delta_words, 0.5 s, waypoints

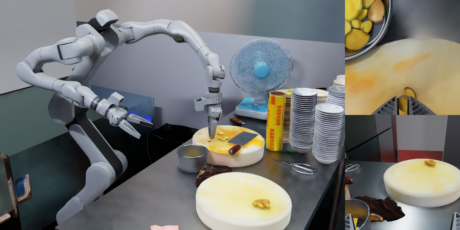R -125 637 1544, 87 38 -32, -35 3 -94, 119. L 202 762 1772, -1 100 0, -25 0 97, 10. Camera 875, 0 34 94, 100 0 0

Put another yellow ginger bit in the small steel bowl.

L left 38 up 16 near 56 tipnear 3 ccw 25 tipleft 3 close 10
